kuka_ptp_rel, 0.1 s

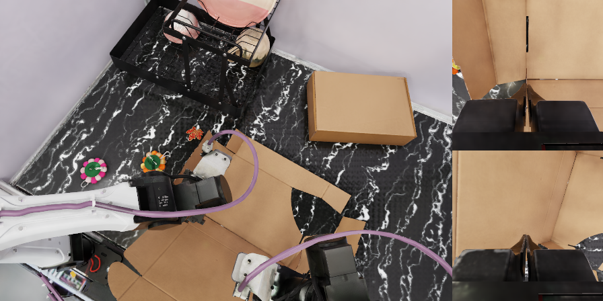R joints 37 70 59 -65 -36 -55, 128 -109 152, -19 59 -79, 98 17 -11, 0. L joints -49 89 57 -40 -18 -42, 226 98 63, 43 -2 -90, -5 -100 0, 1. Camera 146 -20 750, 31 17 -94, 45 -89 -1

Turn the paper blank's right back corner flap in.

R: PTP_REL {A1 1.09, A2 0.28, A3 0.24, A4 -0.16, A5 0.46, A6 -0.40}
L: PTP_REL {A1 1.96, A2 2.46, A3 2.80, A4 -2.64, A5 3.04, A6 1.29}
L: GRIP(0.0)
